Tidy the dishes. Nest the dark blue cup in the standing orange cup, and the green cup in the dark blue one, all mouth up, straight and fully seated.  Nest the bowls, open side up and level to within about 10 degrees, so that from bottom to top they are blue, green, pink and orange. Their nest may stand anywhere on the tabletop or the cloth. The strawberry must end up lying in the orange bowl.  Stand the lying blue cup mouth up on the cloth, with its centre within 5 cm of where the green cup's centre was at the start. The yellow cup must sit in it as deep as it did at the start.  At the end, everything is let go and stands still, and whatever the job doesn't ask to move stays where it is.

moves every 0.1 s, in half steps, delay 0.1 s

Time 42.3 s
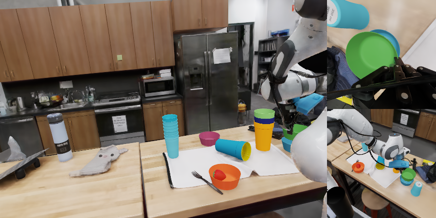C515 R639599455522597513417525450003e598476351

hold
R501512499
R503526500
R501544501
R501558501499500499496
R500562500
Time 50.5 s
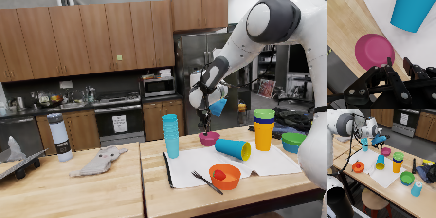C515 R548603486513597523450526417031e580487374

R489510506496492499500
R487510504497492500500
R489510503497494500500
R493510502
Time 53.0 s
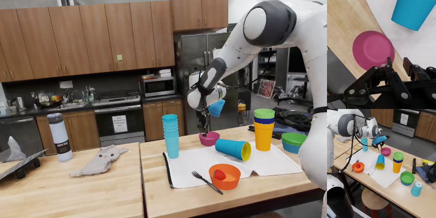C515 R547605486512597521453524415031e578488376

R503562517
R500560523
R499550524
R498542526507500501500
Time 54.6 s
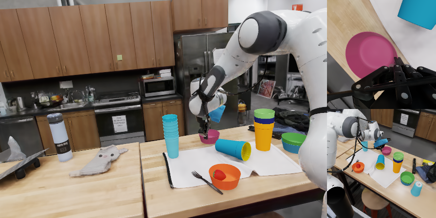C515 R548612491512597523452526416003e578492380

R582422501497510500496
R589428500494510500496
R589432497493508502496
R585436495493506502496
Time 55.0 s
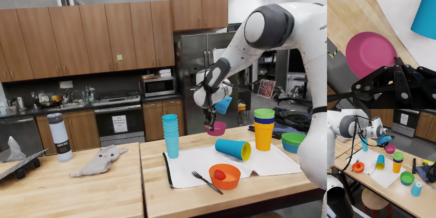C515 R559602494515596523447528420003e581489378

R583438494494506503496
R583438494494506503496
R583438491494506503496
R583438491494506503496
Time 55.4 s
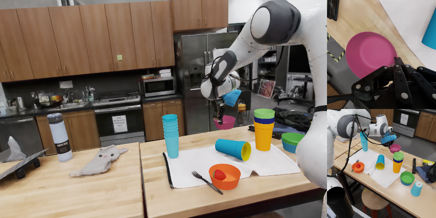C515 R572594497516596523443528423003e585487375

R583438488493506504496
R582440487493506504496
R582440487493506504496
R580440486494506503496
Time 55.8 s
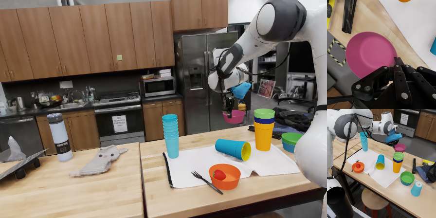C515 R585587498517596522439528426003e588485373

R580440483494506503496
R579442481493506504496
R580442477493506504496
R580442477494506506496
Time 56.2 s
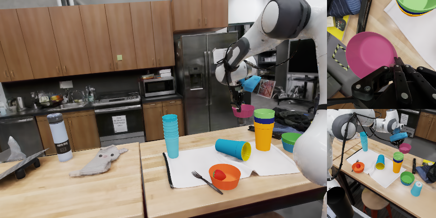C515 R598580499519596520435528429003e590484371

R580442474494506506496
R579444470494506506496
R579446464494506506496
R577448460494506506496
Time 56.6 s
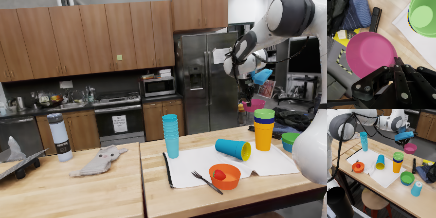C515 R611573498520596519431528433003e593483369

R575450453494504506496
R574452449496504507496
R571460438496504507496
R566466428496506507496
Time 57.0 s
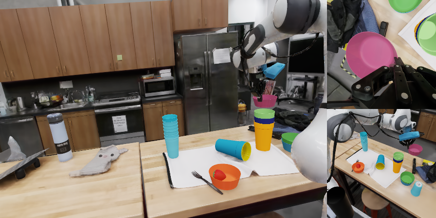C515 R625567494521596518428528437003e595481366

R558484414496506507496
R549498403496504507496
R536516393496504507496
R526528392497504506496
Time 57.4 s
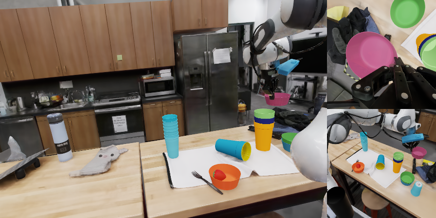C515 R636565486522596515424527441003e597479361

R513542396500504506496
R508554399501504504496
R501562404503506503496
R500568408503508503496
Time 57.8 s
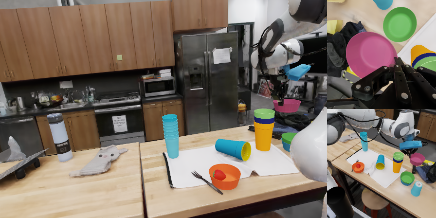C515 R640572474521597513422524443003e598477355

R497570414503508500496
R496568421503508500496
R496548438503506500496
R495540448503506500496
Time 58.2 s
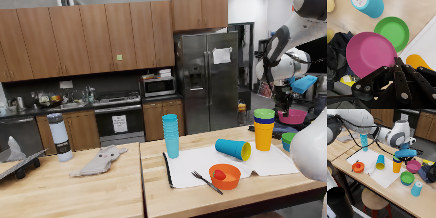C515 R640583465521597512419524446003e598476351

R496532455503506500496
R498528459503506500496
R499526460503506500496
R499518466
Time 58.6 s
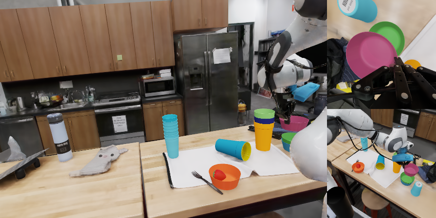C515 R639590461521597512418524448003e598475351

R501514470
R501512473
R501510473
R502512474
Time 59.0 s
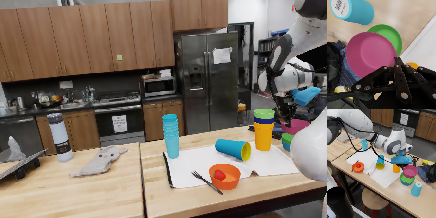C515 R639593459521597512417524449003e598475351

R501512476
R502510477
R502506480
R502502483
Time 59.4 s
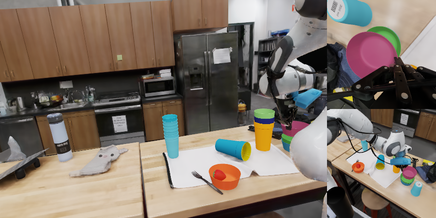C515 R639595457521597512417524449003e598475351

R503498486
R503496486
R501496487
R497494489
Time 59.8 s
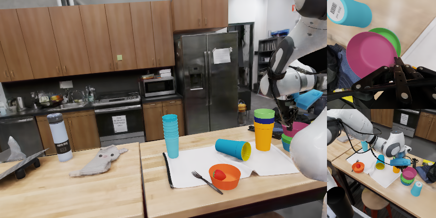C515 R640596456521597512417524450003e598475351

R496494493
R496494496
R496498499
hold
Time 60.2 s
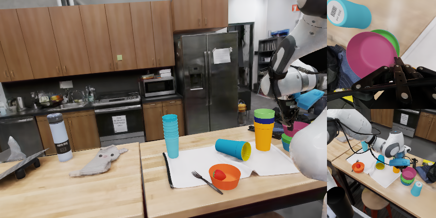C515 R639595455521597513417525450003e598475349

hold
hold
hold
hold
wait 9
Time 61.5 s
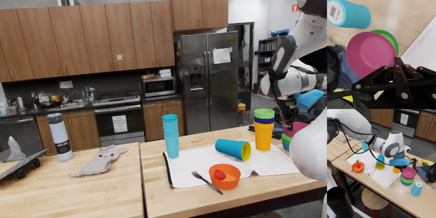C515 R639595455521597512417524450003e598475349

R503498503
R503498503
R501498504
R503512506501502499496
R504526507
R504542507
R504554504501500499496
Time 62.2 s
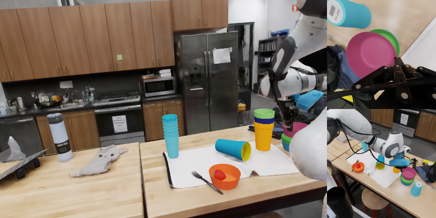C515 R639597456522597513417525450003e598475350

R503552503
R501550499
R501540496
R500530494
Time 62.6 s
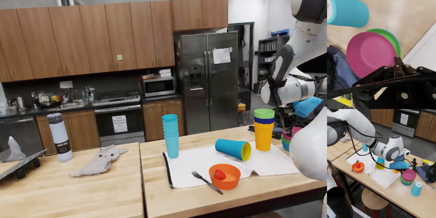C515 R640604457522597513417526450003e599477355

R501518493501502499528
R501510493501502499528
R500506492503500500527
R500504492501500501517
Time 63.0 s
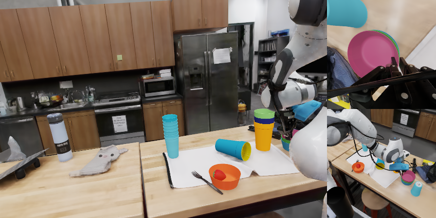C515 R640607457523596513417526451019e599478358

R498490490500500500507
R497476489
R494446486
R493418485
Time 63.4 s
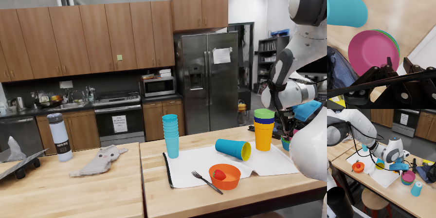C515 R640606458523596514417527451031e599478357

R490412482
R487416479
R484444479
R483470481496498504500
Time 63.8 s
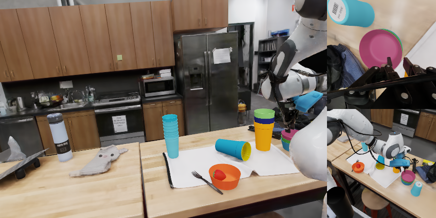C515 R641596458524596515417529453031e598475351

R484488482496496504500
R484496482493496504500
R484498482493496504500
R484498482493496504500
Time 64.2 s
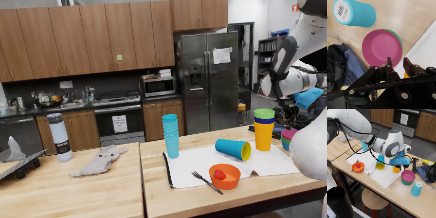C515 R641593457525596515417529453031e598475349

R486496486496496504500
R490494490
R494494492
R498498493
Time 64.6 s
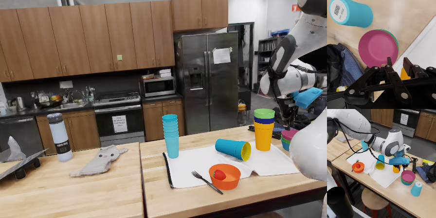C515 R639593456523596514417527451031e598475348

R500500494
hold
hold
hold
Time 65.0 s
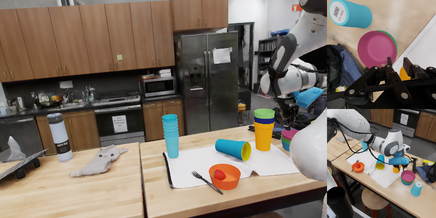C515 R639593455522597513417526450031e597474347

hold
R501502504
R501502504
R501502504
R501502504
R501502504
R501502504
R501502504
R501502504
R501502504
R501500504
R490502493499500501500
R477506481
R457508461496496507500
R438510443493494510500
R425506431490492513500
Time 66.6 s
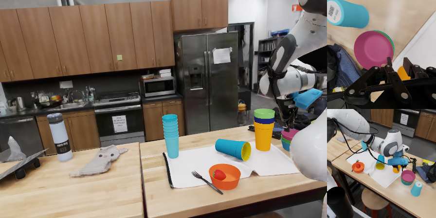C515 R636595453521597512417524449031e597474346

R421502424489492514500
R416500420488492513500
R416498420488490513500
R412500421488490513500
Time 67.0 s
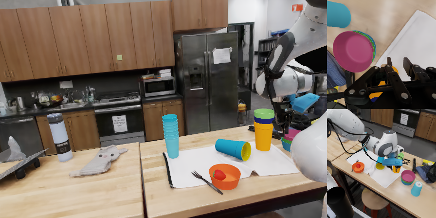C515 R625597446514599509418517446031e596473341

R412500424486490514500
R411502428486490514500
R410502432486490514500
R408502437488490513500
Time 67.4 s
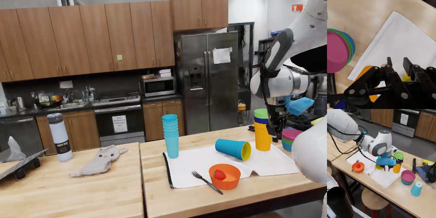C515 R613599437507600504419508442031e595472335

R408502440488490513500
R407502444488490513500
R407502450488490513500
R406502454488490513500
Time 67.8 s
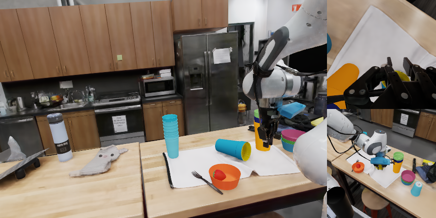C515 R599600431500600499422499438031e594472332

R406502457488490513500
R406502462486490514500
R406502465485490513500
R406504471485488513500
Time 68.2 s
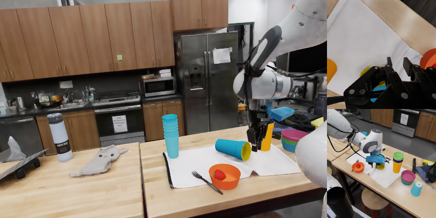C515 R585602427493600494425490435031e593472331

R409506476486490512500
R432504484489492509500
R442504491489492506500
R450504494489494506500
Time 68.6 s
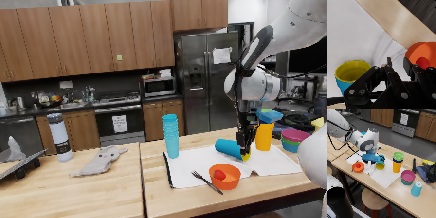C515 R573603424487599490428484433031e592472333

R453502497489494506500
R456502497489494506500
R465500496490494504500
R470500496492494503500
